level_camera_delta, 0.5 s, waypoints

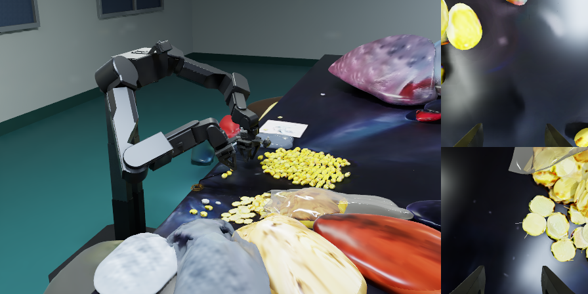R 48 662 1612, 47 88 5, 9 0 -100, 39. L 123 744 1892, 0 100 -2, -61 -1 -79, 43. Camera 790, 0 34 94, 100 0 0

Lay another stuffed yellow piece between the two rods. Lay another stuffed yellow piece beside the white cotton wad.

R609554667499500507501 L560499578509478510501
